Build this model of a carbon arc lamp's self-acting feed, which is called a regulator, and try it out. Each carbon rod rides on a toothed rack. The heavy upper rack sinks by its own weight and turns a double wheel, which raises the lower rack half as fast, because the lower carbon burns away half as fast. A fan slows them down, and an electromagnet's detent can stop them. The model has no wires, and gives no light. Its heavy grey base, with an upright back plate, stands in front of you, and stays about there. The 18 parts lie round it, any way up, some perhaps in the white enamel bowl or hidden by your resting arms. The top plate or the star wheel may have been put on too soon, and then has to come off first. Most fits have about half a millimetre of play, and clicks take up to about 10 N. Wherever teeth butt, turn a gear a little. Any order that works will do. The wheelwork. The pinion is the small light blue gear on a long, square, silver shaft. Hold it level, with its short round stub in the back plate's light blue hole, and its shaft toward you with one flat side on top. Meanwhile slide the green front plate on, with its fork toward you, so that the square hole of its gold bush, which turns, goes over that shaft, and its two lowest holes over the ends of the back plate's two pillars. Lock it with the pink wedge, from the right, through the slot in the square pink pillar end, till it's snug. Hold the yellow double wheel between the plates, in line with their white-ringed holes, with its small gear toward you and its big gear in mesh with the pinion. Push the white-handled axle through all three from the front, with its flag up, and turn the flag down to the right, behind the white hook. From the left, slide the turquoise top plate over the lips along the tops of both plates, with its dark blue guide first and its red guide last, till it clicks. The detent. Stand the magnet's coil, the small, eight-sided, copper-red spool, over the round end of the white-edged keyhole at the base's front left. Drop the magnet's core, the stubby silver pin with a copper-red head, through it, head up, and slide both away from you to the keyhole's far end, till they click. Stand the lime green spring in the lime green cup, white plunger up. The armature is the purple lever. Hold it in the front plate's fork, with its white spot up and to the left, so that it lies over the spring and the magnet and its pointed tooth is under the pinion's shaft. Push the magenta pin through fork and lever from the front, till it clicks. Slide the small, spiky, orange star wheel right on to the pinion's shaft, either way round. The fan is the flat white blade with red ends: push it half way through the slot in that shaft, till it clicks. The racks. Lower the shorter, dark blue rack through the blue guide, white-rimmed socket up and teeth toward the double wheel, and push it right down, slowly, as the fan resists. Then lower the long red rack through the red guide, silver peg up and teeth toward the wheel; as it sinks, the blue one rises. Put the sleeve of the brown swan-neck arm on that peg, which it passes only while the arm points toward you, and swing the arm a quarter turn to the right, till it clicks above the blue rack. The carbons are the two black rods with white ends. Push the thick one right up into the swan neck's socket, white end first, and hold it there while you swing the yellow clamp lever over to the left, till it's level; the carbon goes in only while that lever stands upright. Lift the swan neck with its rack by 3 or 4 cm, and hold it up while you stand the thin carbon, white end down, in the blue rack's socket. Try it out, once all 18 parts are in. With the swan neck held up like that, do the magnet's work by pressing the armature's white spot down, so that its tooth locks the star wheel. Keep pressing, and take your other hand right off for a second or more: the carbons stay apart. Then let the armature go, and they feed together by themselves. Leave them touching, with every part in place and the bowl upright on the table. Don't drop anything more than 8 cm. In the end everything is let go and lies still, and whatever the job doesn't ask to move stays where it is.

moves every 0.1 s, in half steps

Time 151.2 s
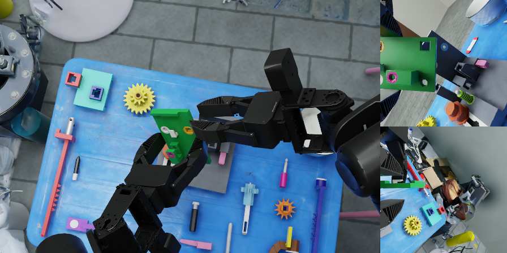C578 R501717300413548512538548579035e591680220 L498731297539548579414549513075e401679209

R476506501
R482504502
R484504502
R484504502
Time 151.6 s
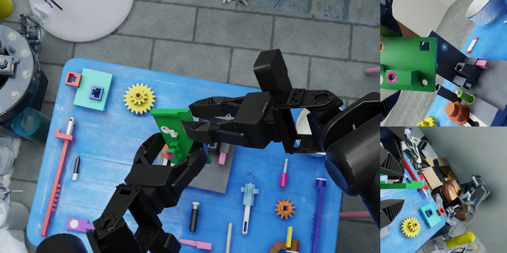C578 R498719300413548512538548579035e589681220 L498731297539548579414549513075e401679209

R484504502
R486504504
R490502501500500500465
R494498501500500500465
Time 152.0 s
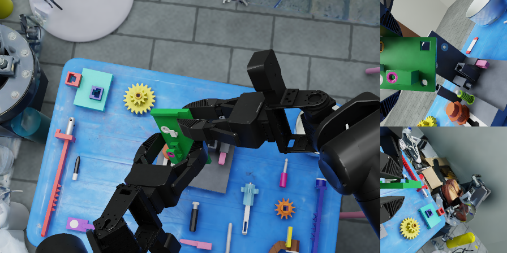C578 R496720300413549512538548579025e588682221 L498731297539548579414549513075e401679209

R496496500500500502476
R498498502500500502493
R498498502500500502493
R498498502502500500493
